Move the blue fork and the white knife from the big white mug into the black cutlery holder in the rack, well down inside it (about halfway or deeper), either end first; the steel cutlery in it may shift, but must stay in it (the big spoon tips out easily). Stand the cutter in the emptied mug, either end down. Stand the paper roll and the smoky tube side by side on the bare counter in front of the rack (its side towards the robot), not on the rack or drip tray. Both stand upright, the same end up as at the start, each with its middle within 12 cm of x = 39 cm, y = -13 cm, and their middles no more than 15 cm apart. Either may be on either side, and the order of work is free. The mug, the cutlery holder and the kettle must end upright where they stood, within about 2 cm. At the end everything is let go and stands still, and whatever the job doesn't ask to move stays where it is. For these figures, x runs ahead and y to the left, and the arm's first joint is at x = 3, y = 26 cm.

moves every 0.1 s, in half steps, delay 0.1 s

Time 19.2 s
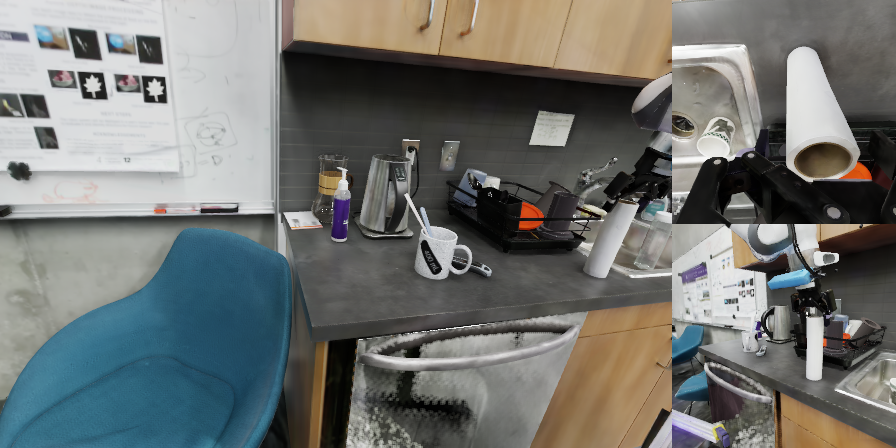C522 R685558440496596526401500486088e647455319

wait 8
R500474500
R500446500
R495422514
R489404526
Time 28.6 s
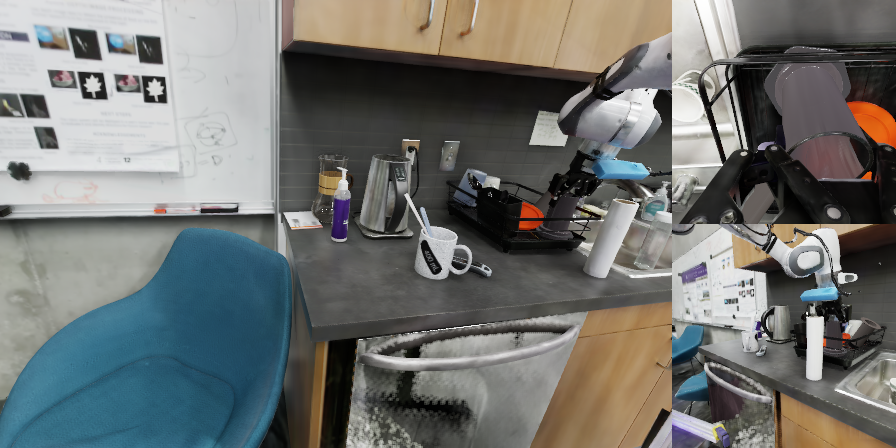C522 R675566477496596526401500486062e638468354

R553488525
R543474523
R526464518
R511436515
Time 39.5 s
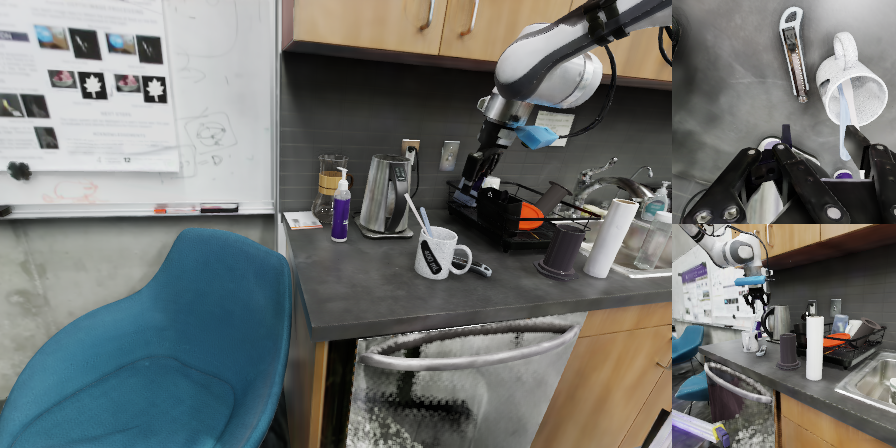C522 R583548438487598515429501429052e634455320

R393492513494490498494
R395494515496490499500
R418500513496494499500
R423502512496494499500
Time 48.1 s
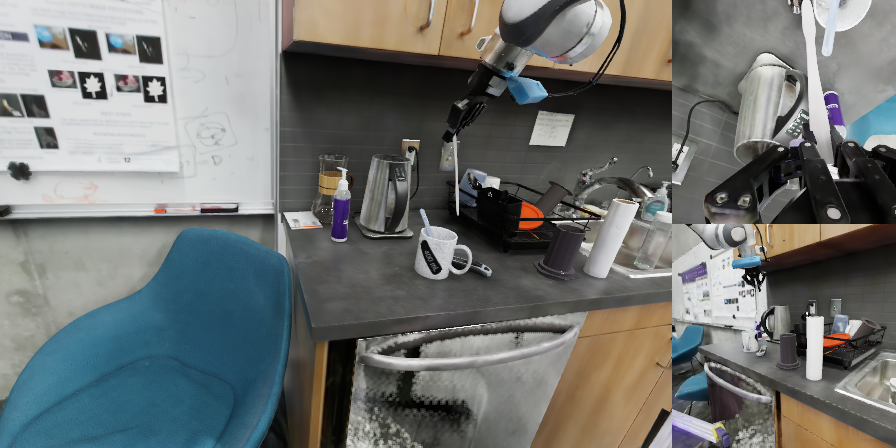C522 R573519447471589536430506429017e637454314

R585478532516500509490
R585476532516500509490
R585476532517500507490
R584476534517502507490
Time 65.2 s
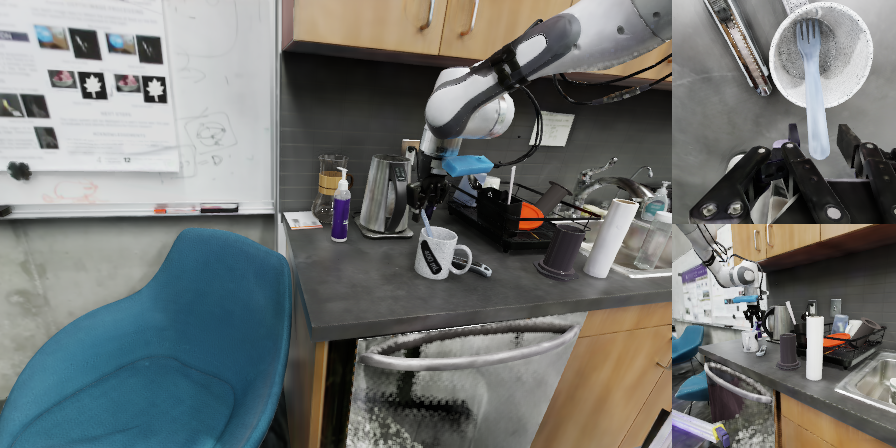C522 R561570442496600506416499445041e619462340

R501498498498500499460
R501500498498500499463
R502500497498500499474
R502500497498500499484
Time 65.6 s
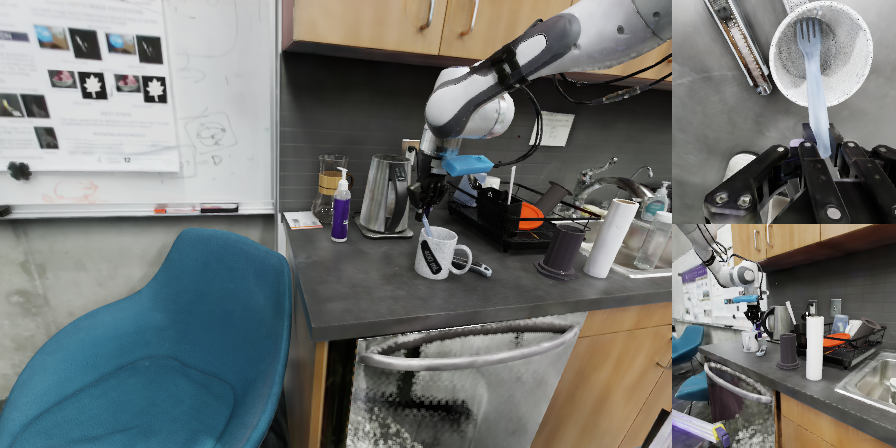C522 R561570442495600506416499445017e619462340

R502500497498500499484
R502500497498500499484
hold
hold
hold
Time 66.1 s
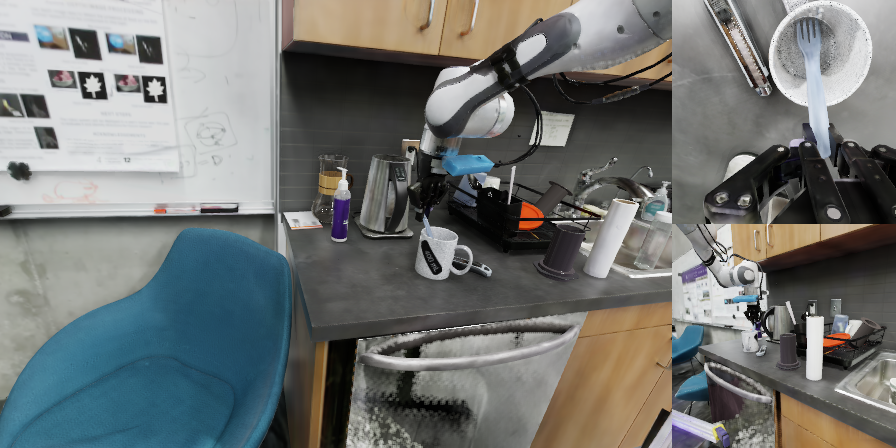C522 R561570442496600505416499445017e619462340

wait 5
R501474498508502503490
R501448498514502508490
R502414497524502512490
R503392492530504516490
R506384487533504518490
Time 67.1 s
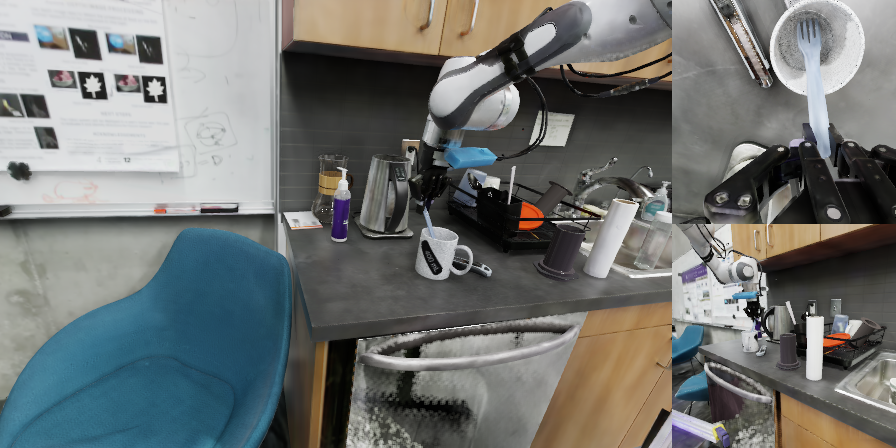C522 R561561443492599512416500446017e622460335

R510382482535504520490
R513386482535504520490
R513390485537504521490
R529402496535504517490
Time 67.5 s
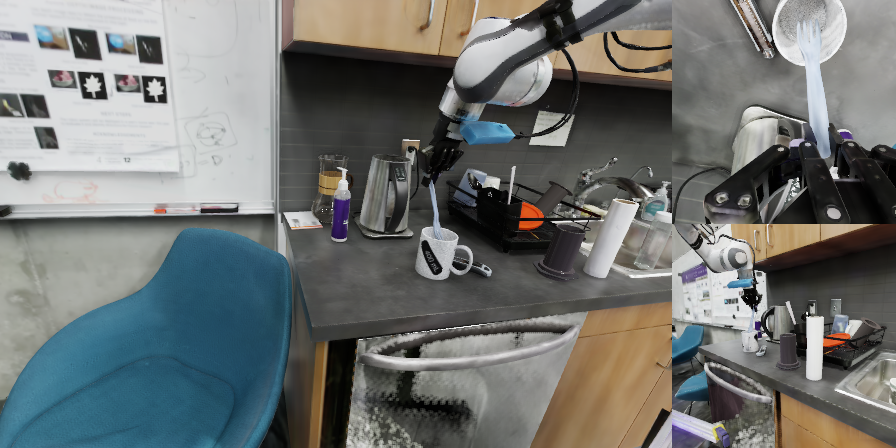C522 R562542442484595527415500448017e629456323

R546414508533504516490
R564438523528504512490
R576456534525502510490
R582470543523500509490
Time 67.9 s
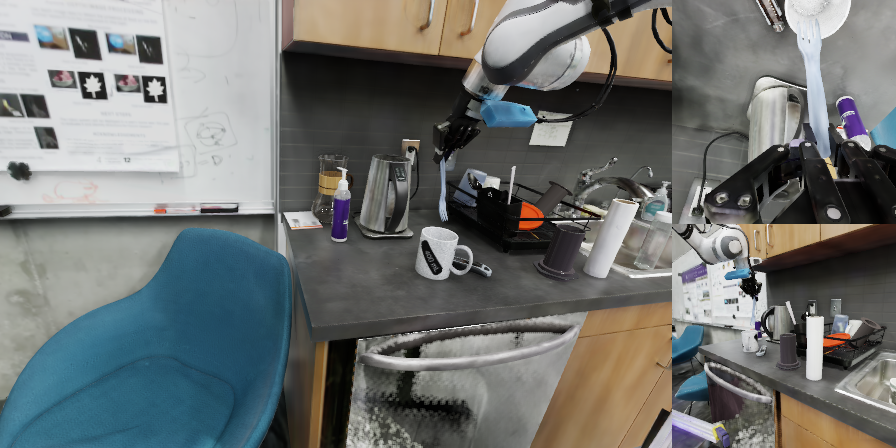C522 R569530444479590539413500451017e635454315

R583478546521500508490
R580480546520498507490
R578478545520498507490
R576476545520498507490
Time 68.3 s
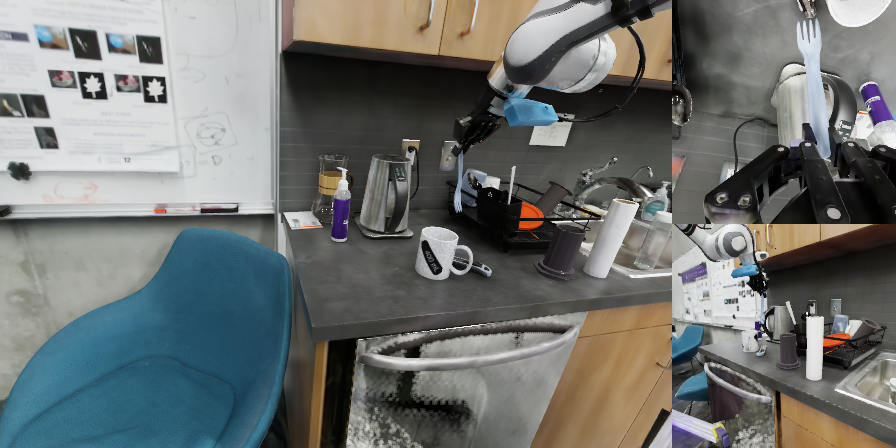C522 R581527451477586545412501453017e638454313

R577474547520498507490
R577476547520498507490
R579476548520498507490
R578478549521498505490
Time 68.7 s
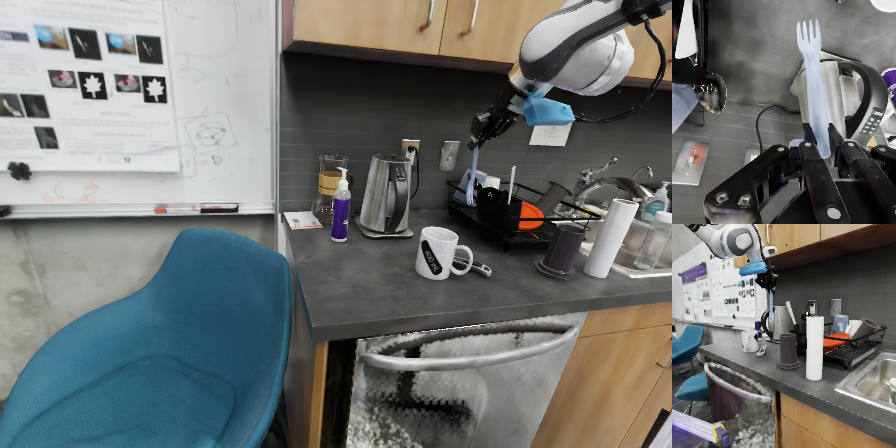C522 R593524458474582551411501454017e640454313

R575478553519498504490
R572480558519500504490
R570480564519500504490
R566482573522500503490
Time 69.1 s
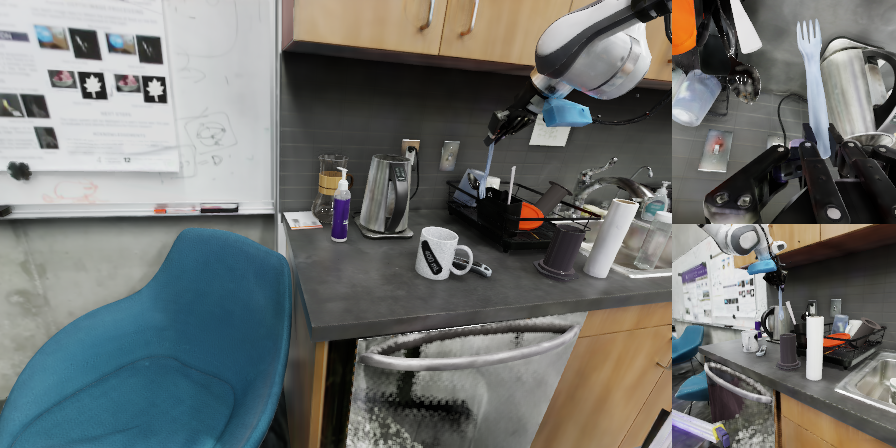C522 R605521464472578556410500455017e641454314

R562486582520500502490
R560490588522500500490
R557494593520500499490
R541496577517500497490
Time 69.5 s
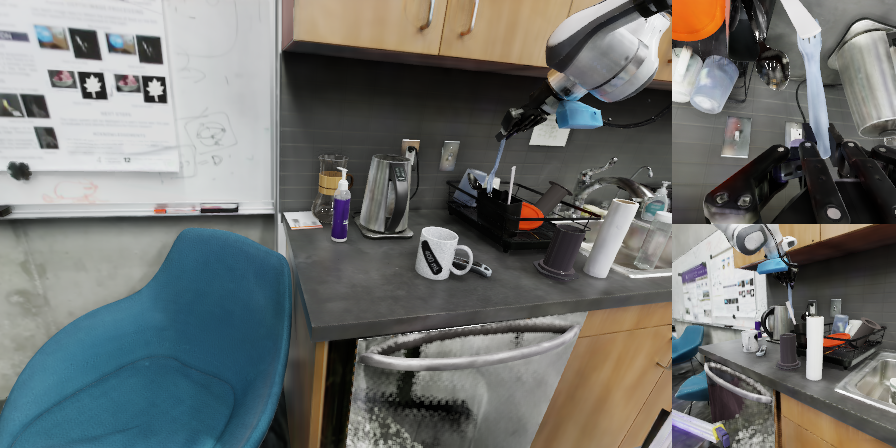C522 R615519472469572561410499456017e641454318

R538498575516502494490
R532498569516502494490
R532498566515502496490
R531498561513502495490
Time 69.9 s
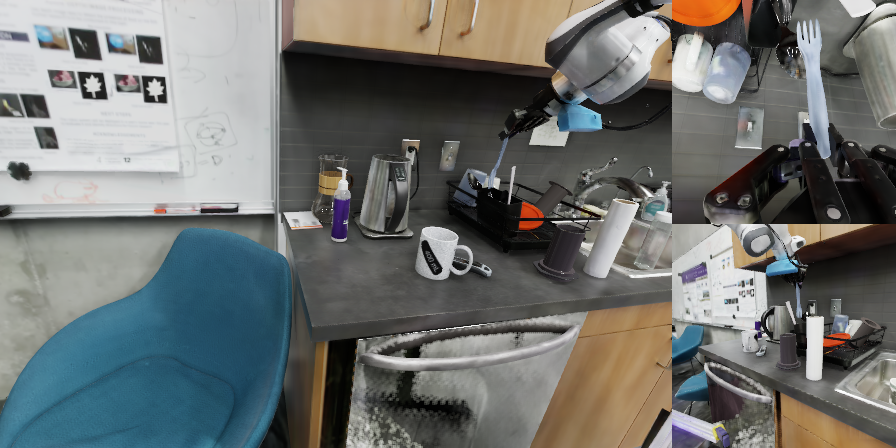C522 R619519479468569565410499456017e639455323

R530500555512502494490
R525500549512502494490
R521500544510500492490
R520502541510500492490
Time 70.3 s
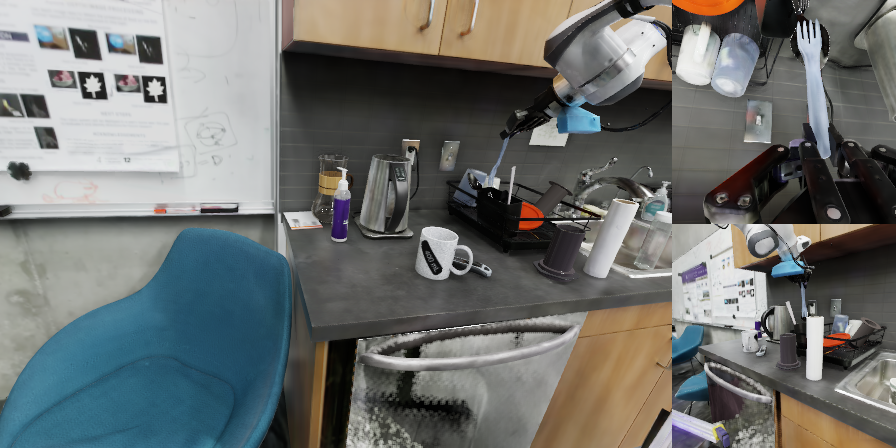C522 R622519483468567567410500457017e638456327

R521502539509500494490
R523502538509502494490
R522502535507502493490
R518502530506500492490
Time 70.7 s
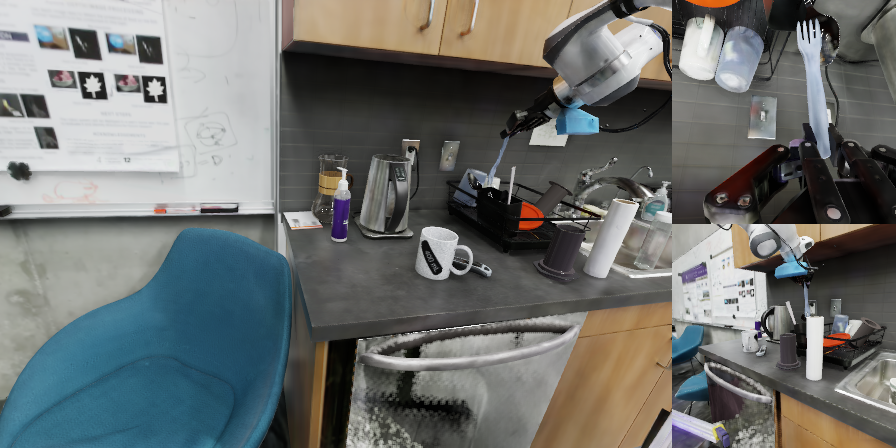C522 R623519486468566568410500457017e636456329

R514502525506500492490
R512502521505500493490
R512504518505500493490
R513504516505500493490
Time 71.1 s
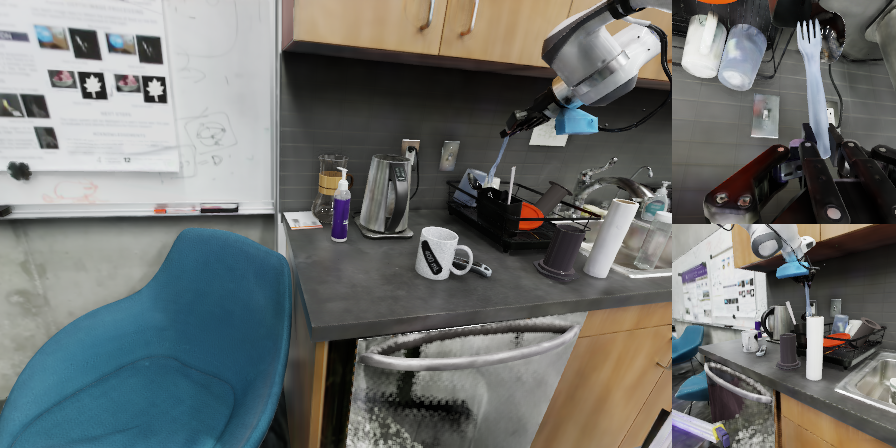C522 R624518487468565568410500457017e636457330

R513504516505500493490
R511504515505500493490
R506502512
R501500508
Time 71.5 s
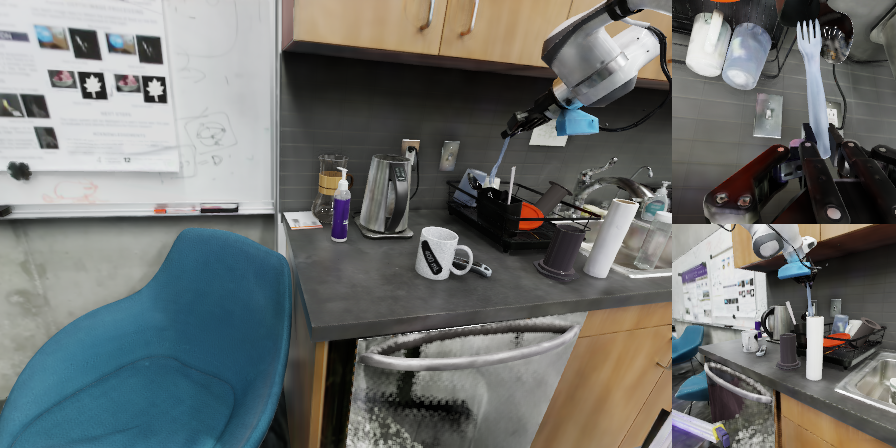C522 R625519488469565569410503457017e635457331

R499498504
hold
hold
hold
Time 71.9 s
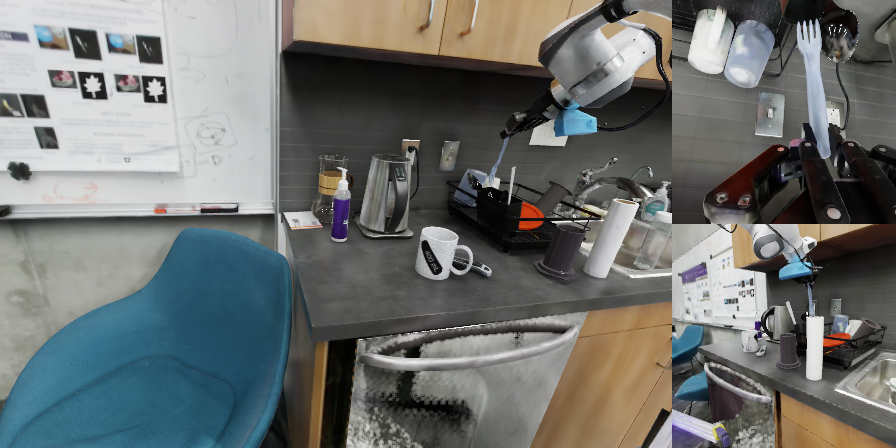C522 R625519489470565570410504457017e635457332

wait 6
R499520504494500498490
R501540513488500496490
R501562523482502495490
R501578530476502493490
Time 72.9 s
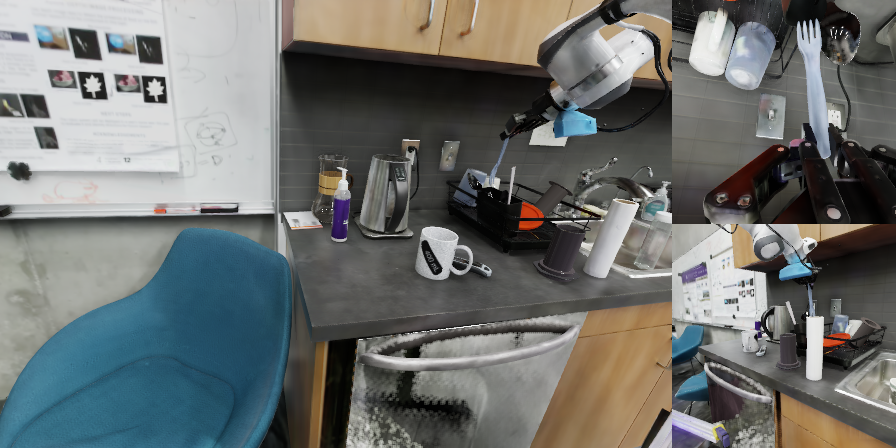C522 R625521490470566569410504457017e634458333

R503586538472502491490
R503584541472502491490
R506562536479502492490
R509556533480502493490
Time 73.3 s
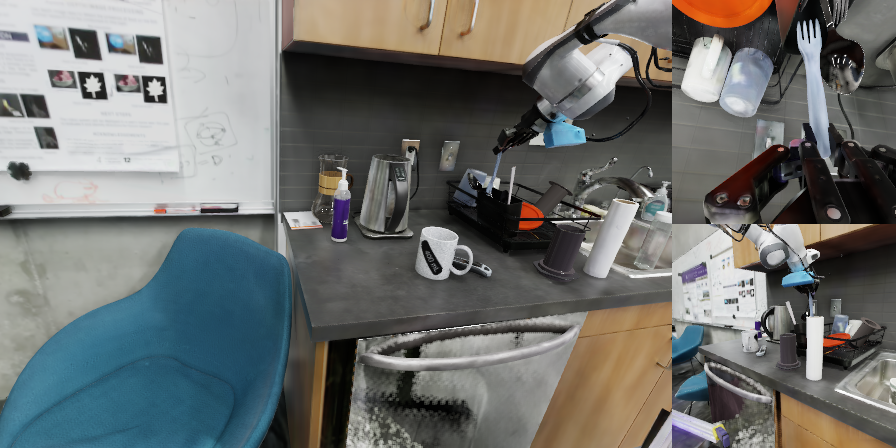C522 R624534493474574561410504457017e630461341

R509548528482502495490
R510544524482504495490
R512540521483504496490
R511536520483504496490
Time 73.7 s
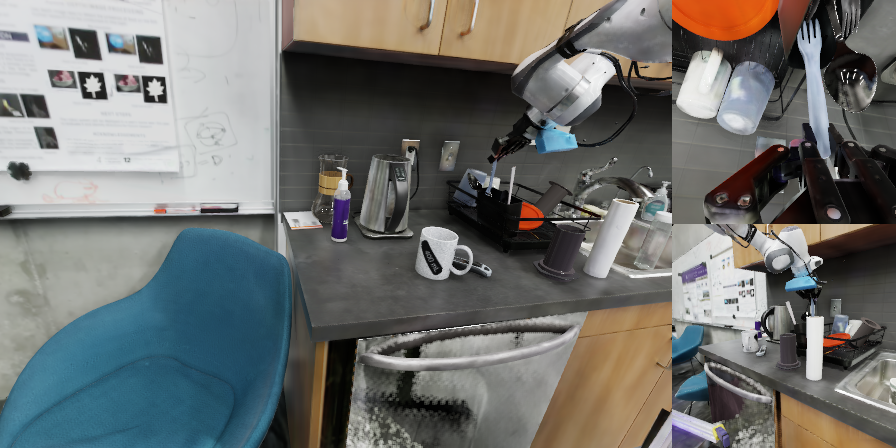C522 R624539496476578558410504457017e627464346

R511532515485502497490
R511528515485502497490
R511526512487502498490
R512526511487504498490
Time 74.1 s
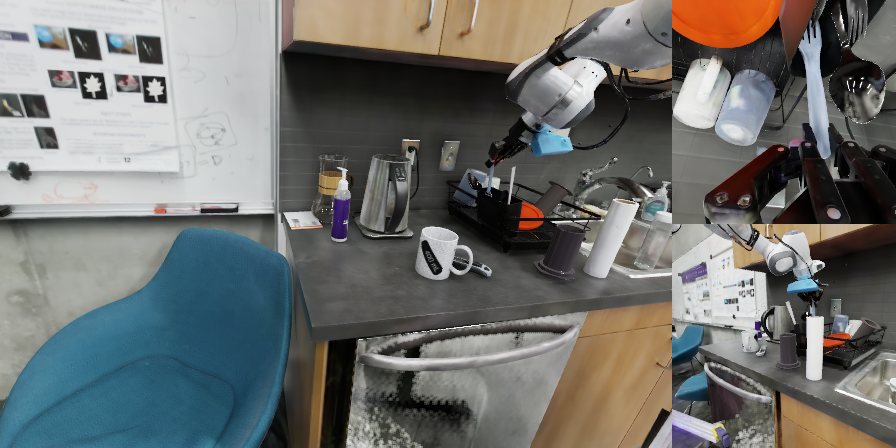C522 R624543498477580555410504456017e625466349

R512528511487504498490
R511522508488504496490
R511516505490504498490
R509512504491502499490
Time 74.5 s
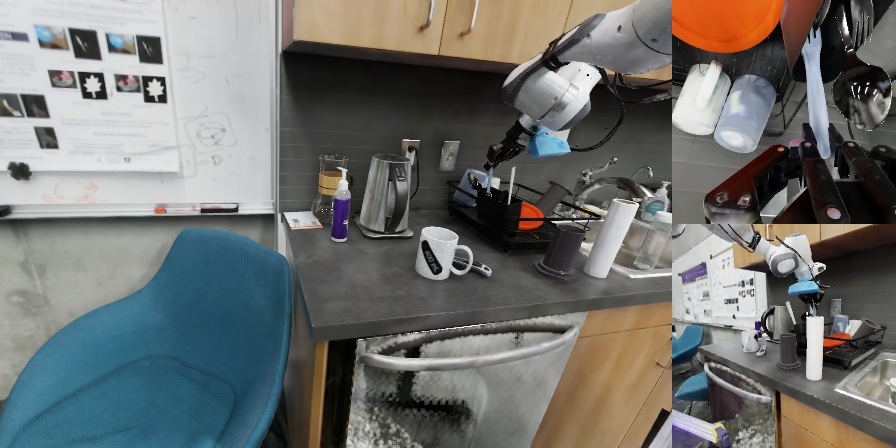C522 R624545499478582553410504457017e625467351

R510510502490502500490
R512508501490502500490
R512508501493502500490
R510508502493502500490
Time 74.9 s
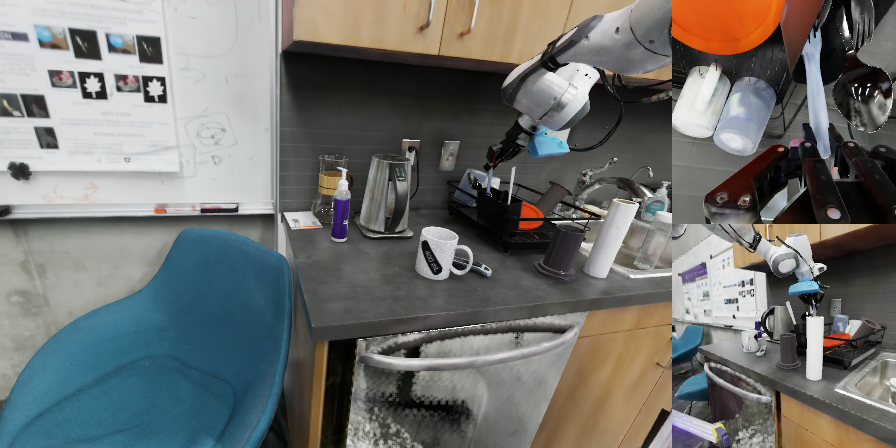C522 R625546499478583552410503457017e625468352

R504506501
R499504502
R496502502
R494500501
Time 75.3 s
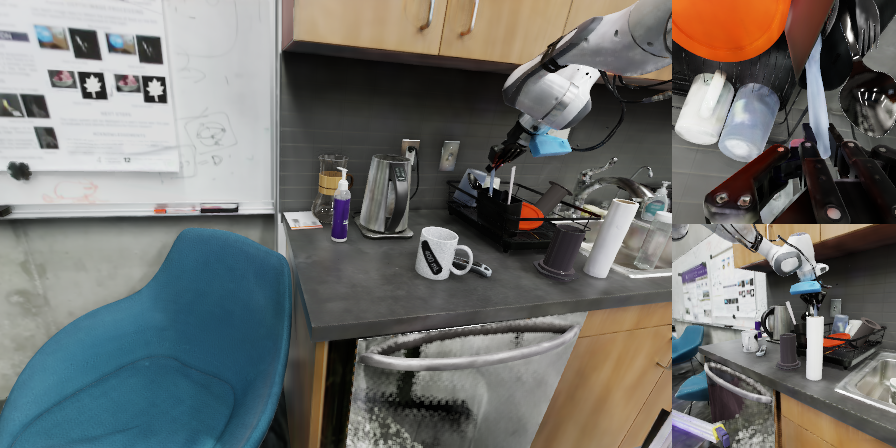C522 R626546500479584550410502457017e625468353

R496500499
hold
hold
hold
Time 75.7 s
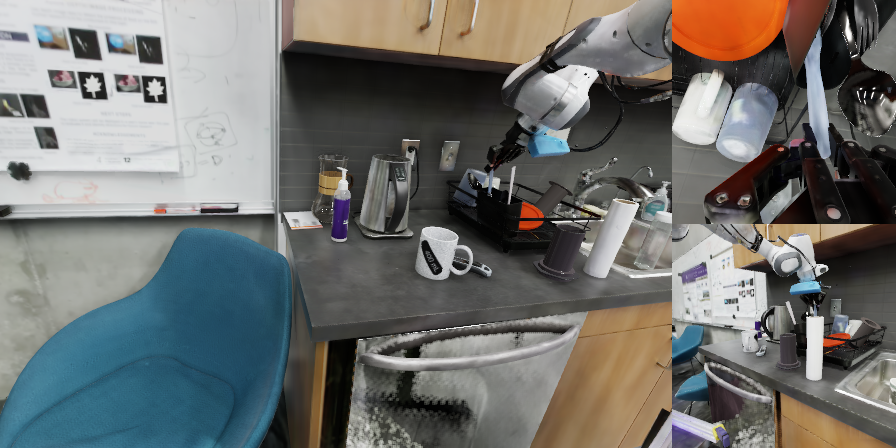C522 R625547500478584550410502457017e625468353

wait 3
R500498497502500501524
R500498497502500501524
R500498497502500501524
R500498497503500500514
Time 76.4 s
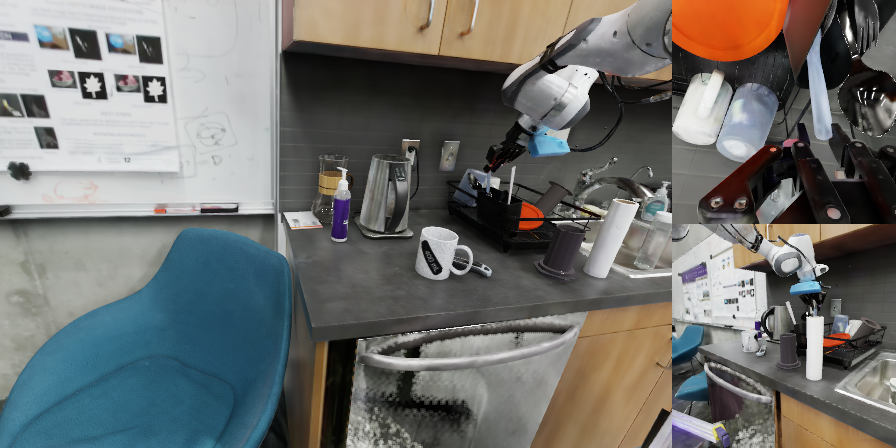C522 R625547500478584550410502457036e625468353

hold
hold
hold
hold
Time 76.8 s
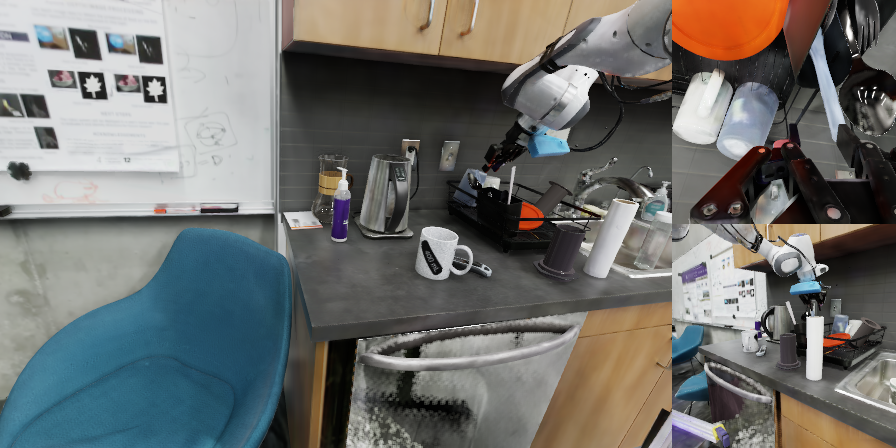C522 R625546500479584550410502457040e625468353

R501500496
R499500494
R499500494
hold
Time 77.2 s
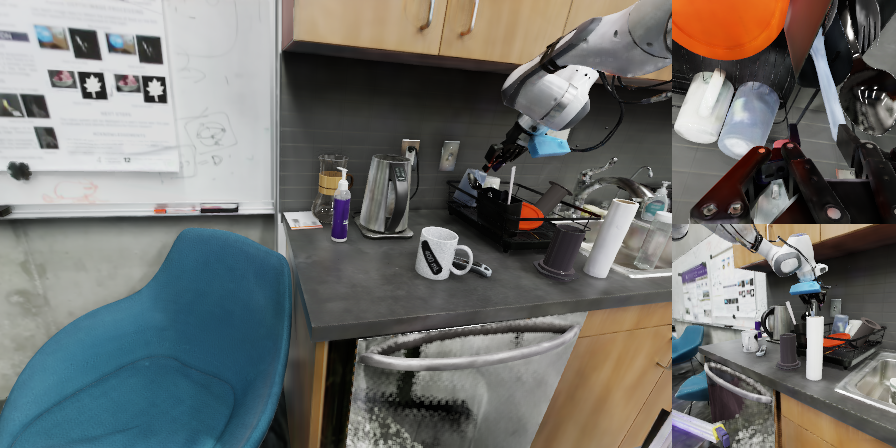C522 R626546500479584551409502458040e625468353

hold
hold
hold
hold
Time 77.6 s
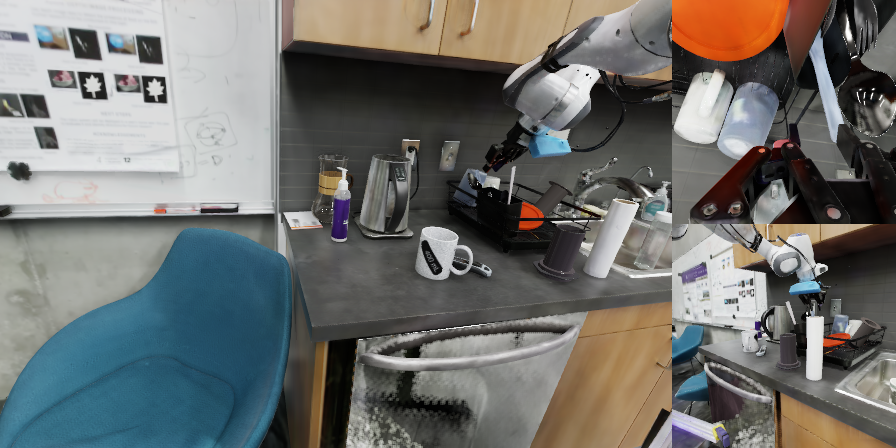C522 R626546499478584551410502457040e625467352

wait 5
R506476487
R511454471
R522434444
R529426420497498500500
R537446404494494501500
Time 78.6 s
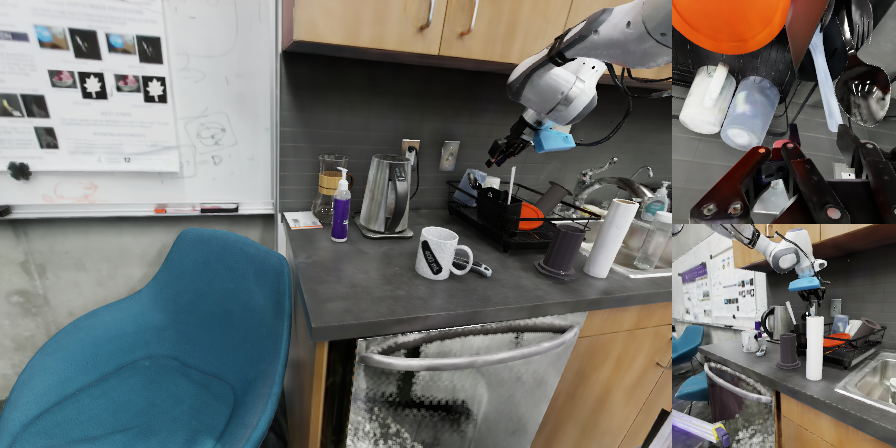C522 R627539496479583552410505456040e628464347

R541472392493490503500
R543498389492486501500
R545512390493484500500
R541518392494482498505
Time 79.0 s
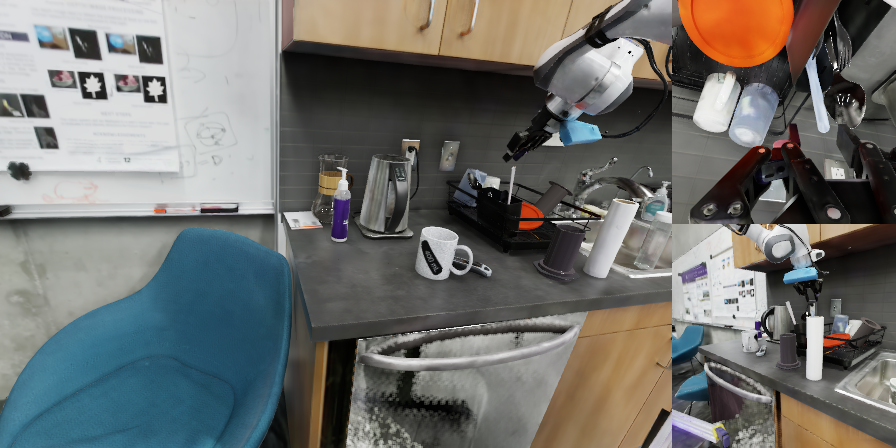C522 R634536483476583551412504452040e634459336

R538520393494480498505
R527524395494480498505
R519528396497478498500
R501536401497478498500
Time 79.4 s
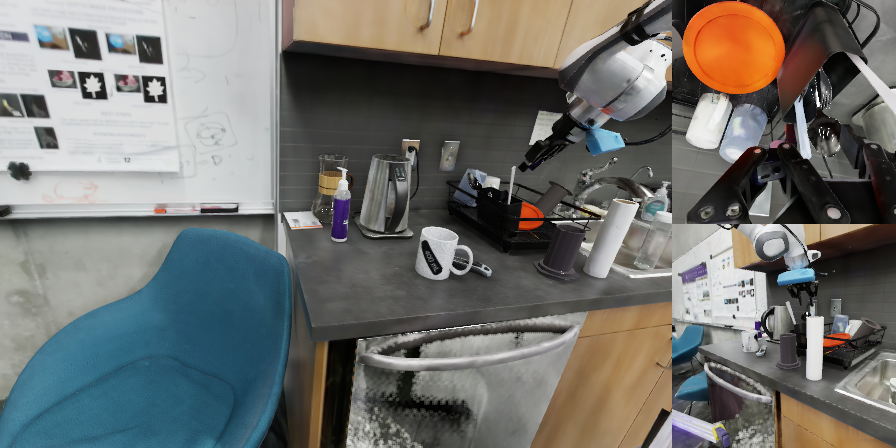C522 R638540469472584547417504444047e640456327

R486542408497478498500
R473548420498480496500
R462550432500482497500
R452550442501484496505
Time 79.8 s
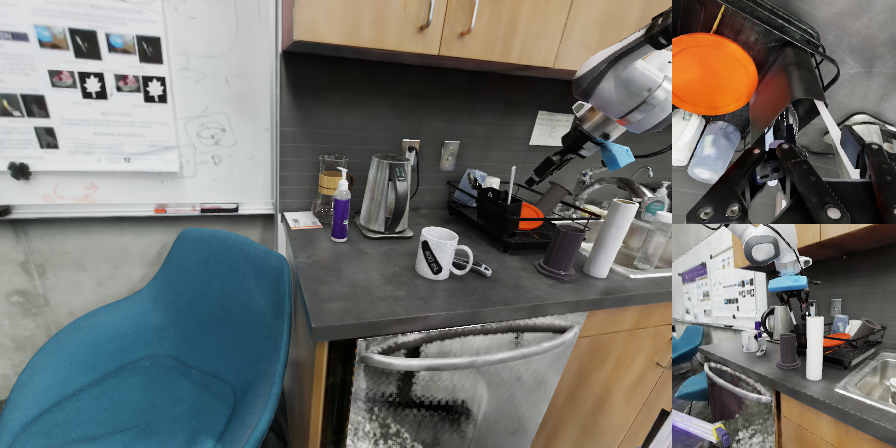C522 R634548457468585542424503435047e644455320

R446550448502484497505
R445548452502486497505
R444548454503486500500
R446546455503486500500
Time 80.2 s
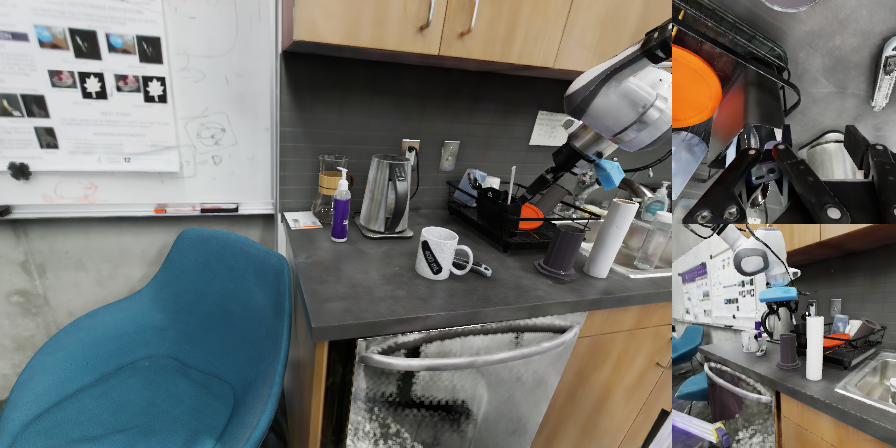C522 R626558448466586538430504429053e644455317

R448546456503486500500
R448546456503486500500
R446546458502486501500
R446546458502486501500
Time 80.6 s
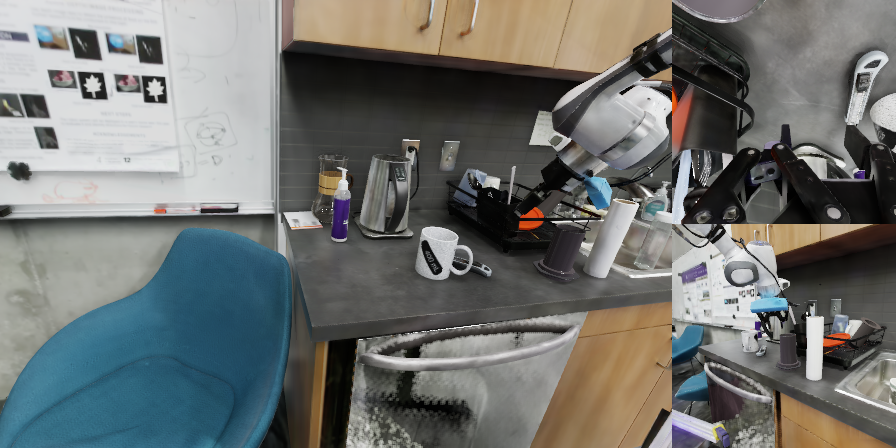C522 R617567440464586535436504423053e644454317

R449544462503488500500
R464530478503492500500
R468526483503492500506
R474522489501494498506
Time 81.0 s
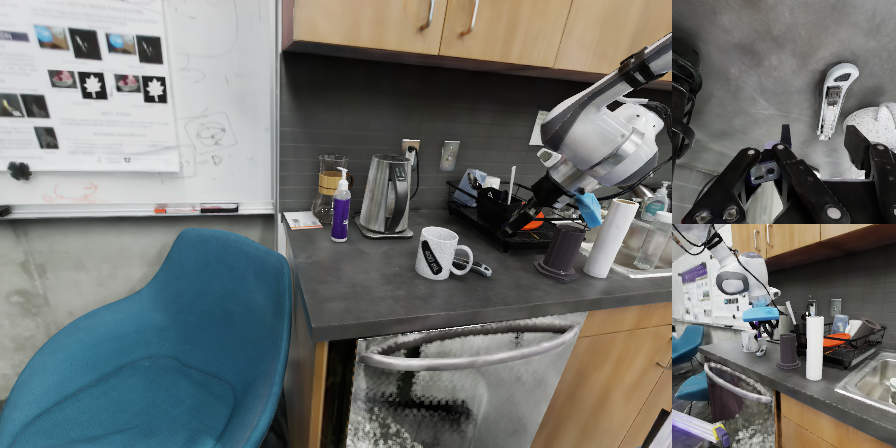C522 R610574433461586532441504419055e644454318

R475522490501494498500
R479520495
R483518500501496498500
R486516502
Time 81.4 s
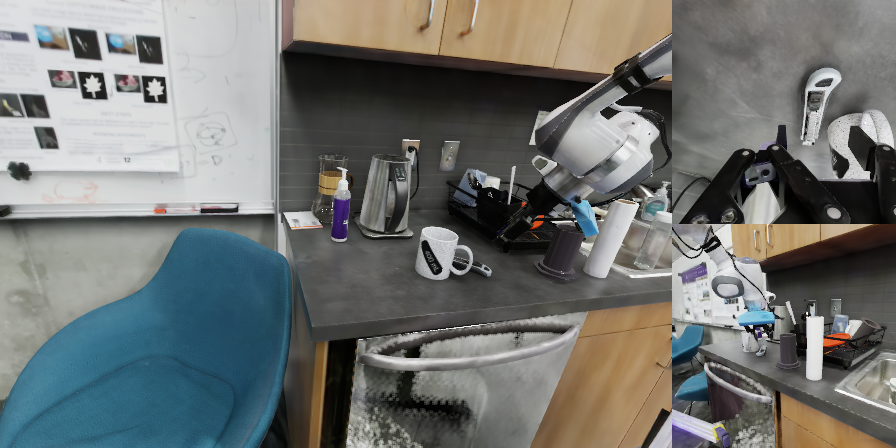C522 R606577429460586531444504417060e643454318

R490516508
R492514509502498497500
R490514510
R490512510
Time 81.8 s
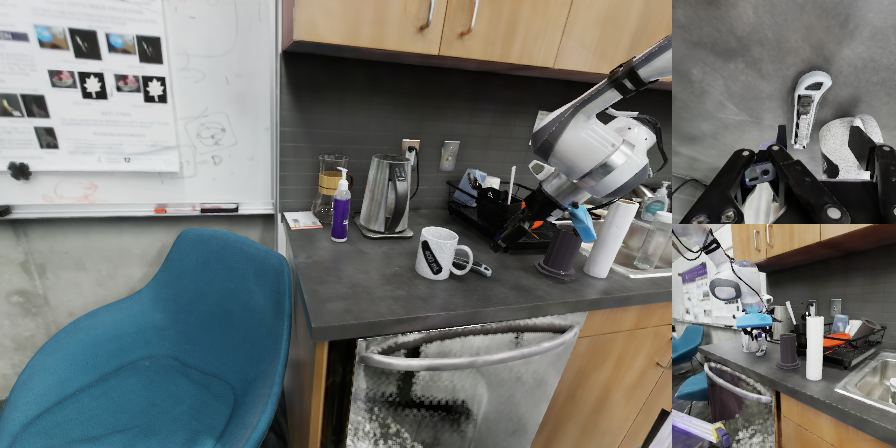C522 R604579427459586530446504416060e642454319

R490512510
R494508513
R497504515
R499502519
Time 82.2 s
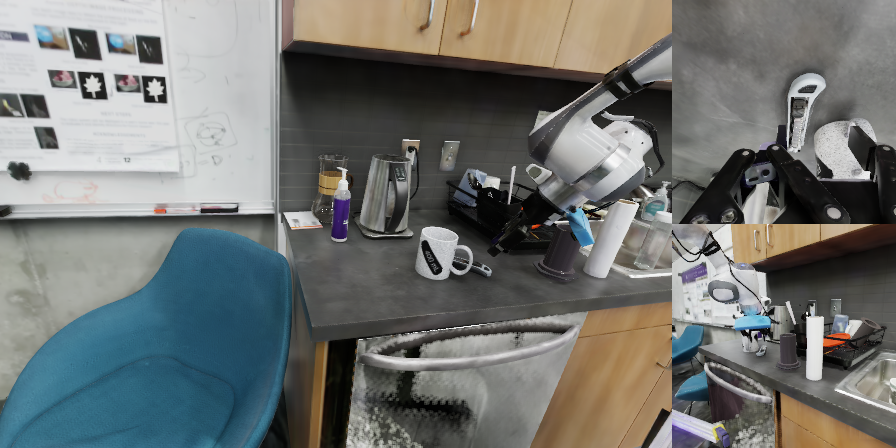C522 R602581426460586530447504415060e642455319

R501500520
R501500520
R501500520
R501498520
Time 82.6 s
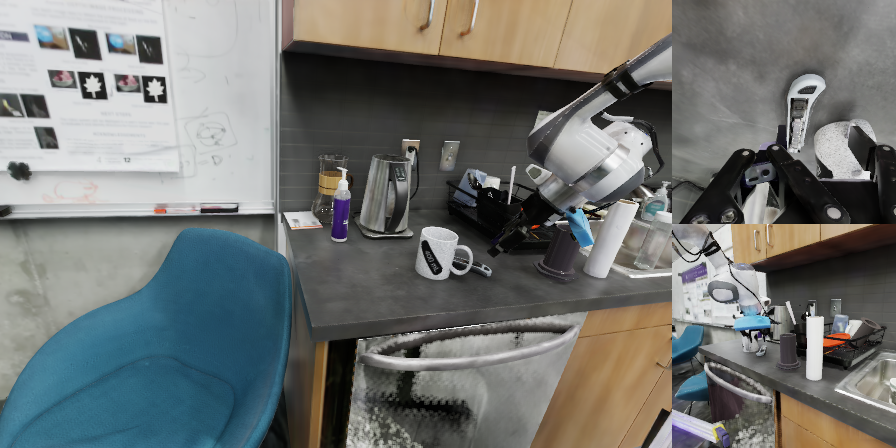C522 R603581426460586530446505416060e641455320

R499498519
R500498514
R499500509
hold
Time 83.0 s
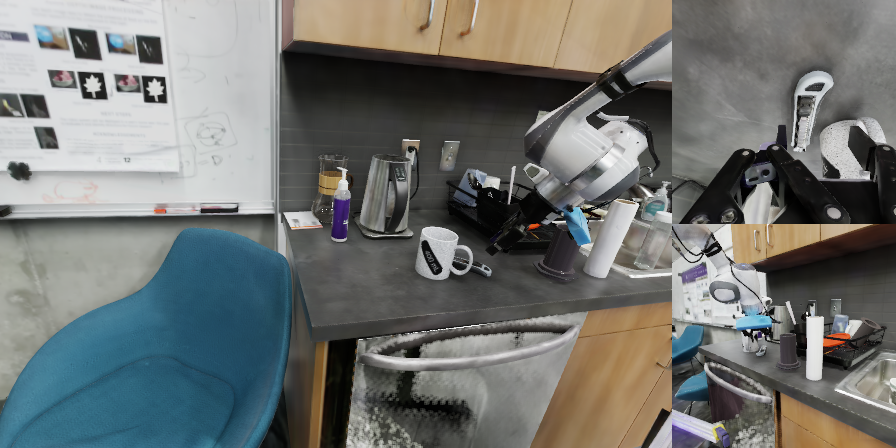C522 R603581429461587531446506416060e640455321

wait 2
R500498497
R500498497
R500498497
R500498497
R500498497
R500498497
R500498497
R491518503499498502500
R482536512
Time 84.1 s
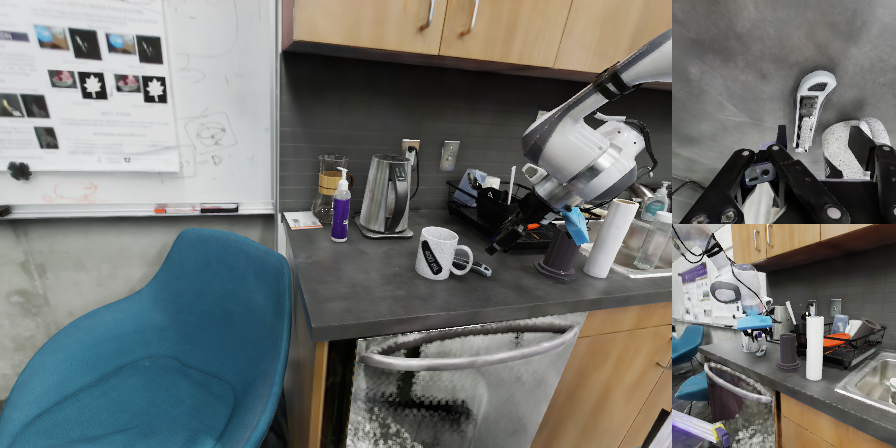C522 R602581429461586531446505416060e638455322

R475552519
R477560526500494497500
R481560528498494496500
R486552527498494496500
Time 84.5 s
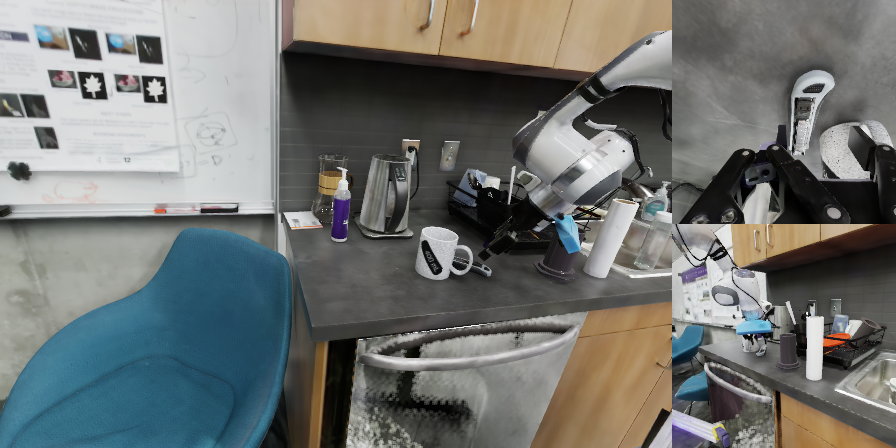C522 R599587430459586531446505416060e633456327

R489542526
R491534523
R491528520
R490526518
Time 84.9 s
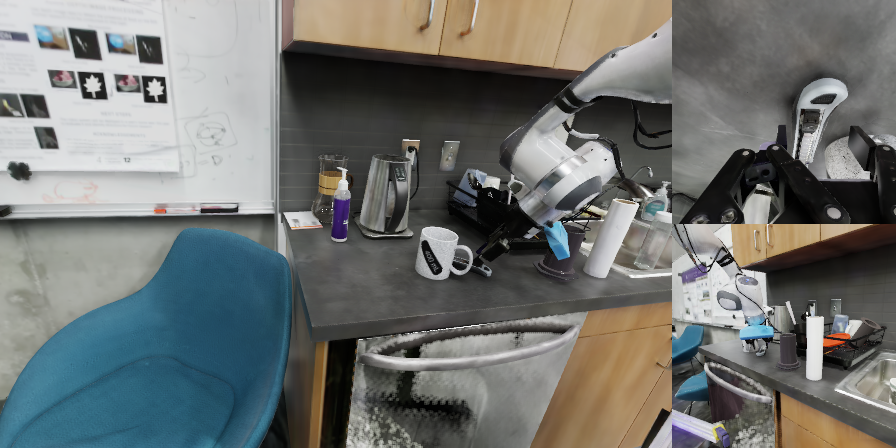C522 R597592432459586530447505415060e627458332

R490524515
R489526512
R490522510
R494518508
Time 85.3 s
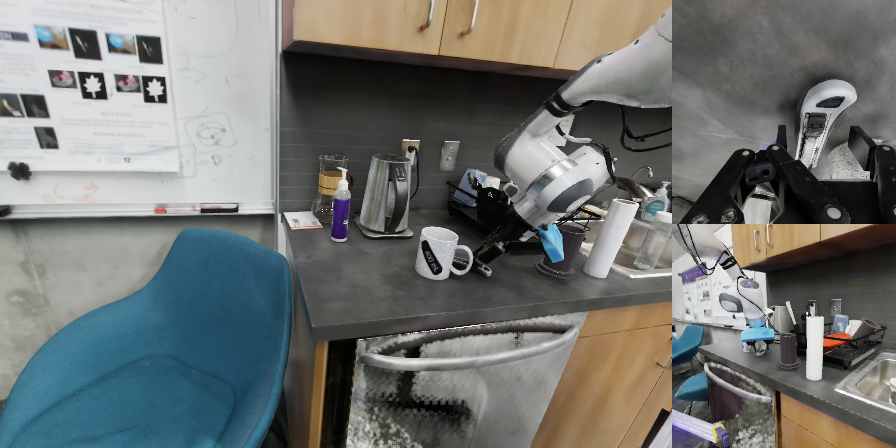C522 R596594434459586530447505415060e625459334

R497512508
R498510506
R498506506
R498506503
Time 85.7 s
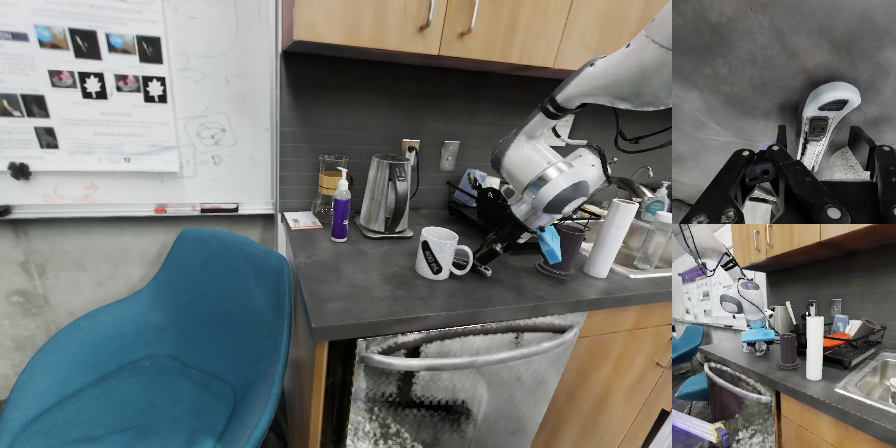C522 R596595434460586530447505415060e623460336

R499506504
R500506503
R500504503
hold
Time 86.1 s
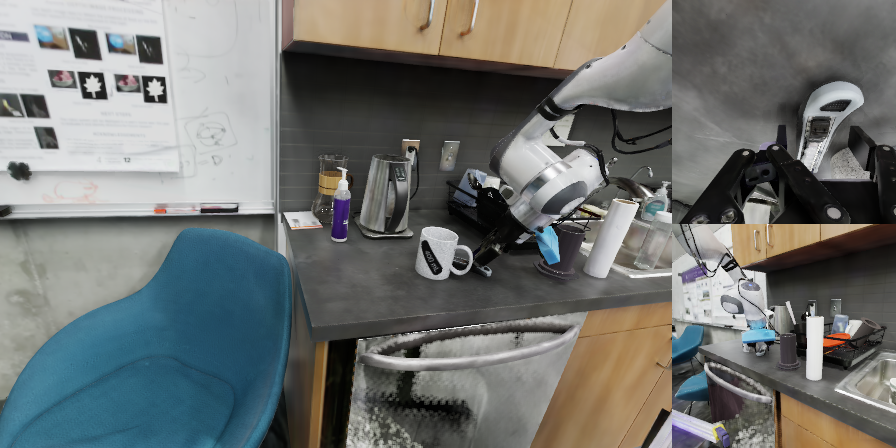C522 R595596434460587529448505415060e623460336

hold
hold
hold
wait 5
R501498498500500500460
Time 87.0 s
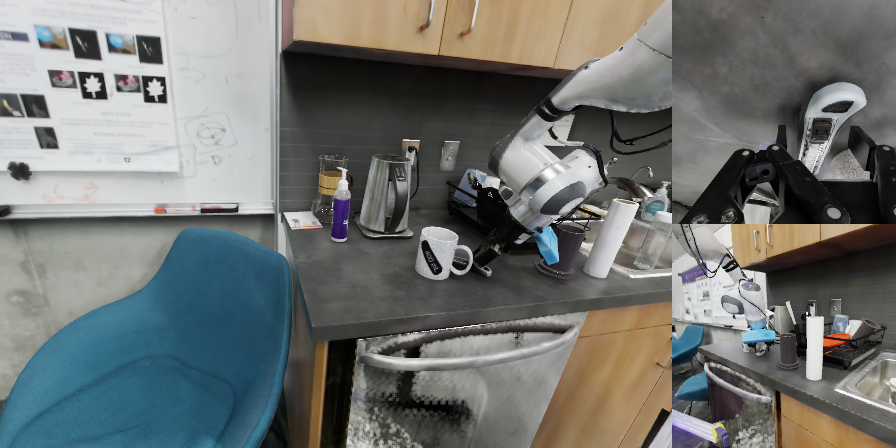C522 R595596435460587529448505415060e622460337

R501498498500500500460
R501498498500500500460
R501498498500500500460
R501498498500500500463
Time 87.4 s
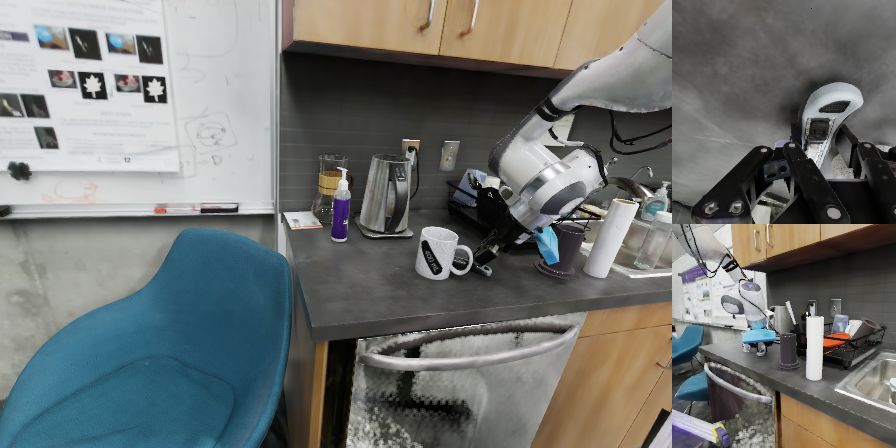C522 R596596435460587530448505415038e622460337

R501498498500500500463
R500498497500500500463
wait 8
R500472497
R498446499
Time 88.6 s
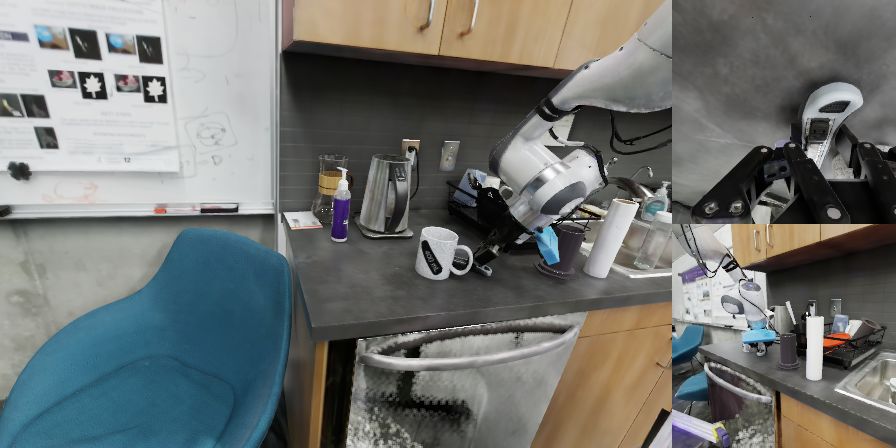C522 R596596435460587529448505414038e624460335

R496416502499498494490
R495396504498498489490
R492390504497498483490
R488394504497498481490
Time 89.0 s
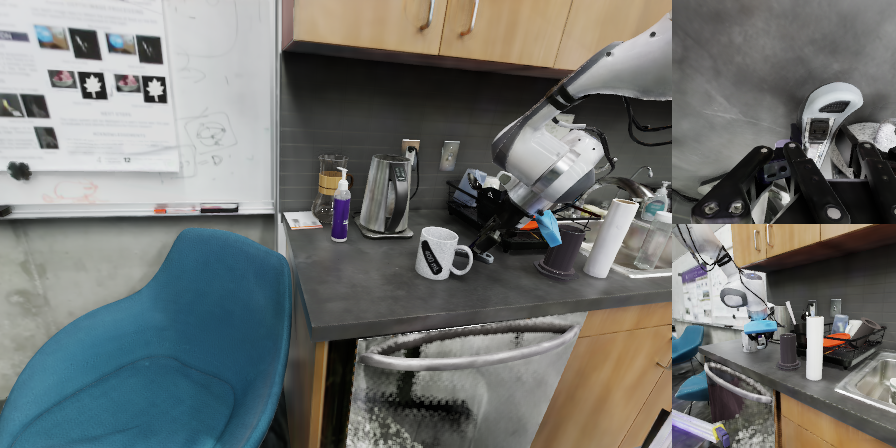C522 R594584436464590526453506412038e630457330

R488402504495498479490
R486410502492498477490
R485412507491496474490
R484412516489496473490
